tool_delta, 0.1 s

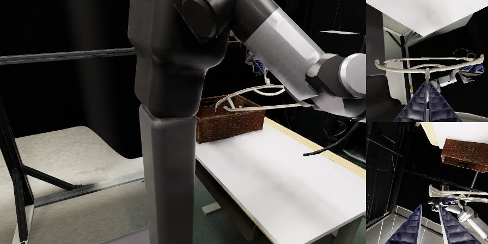R 519 264 731, -8 25 97, -94 29 -15, 32. L 319 238 952, -1 55 -83, 98 -14 -11, 6. Camera 594, 0 43 90, 100 0 0

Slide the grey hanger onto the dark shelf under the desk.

R500500501500500501499 L497504502500499501494
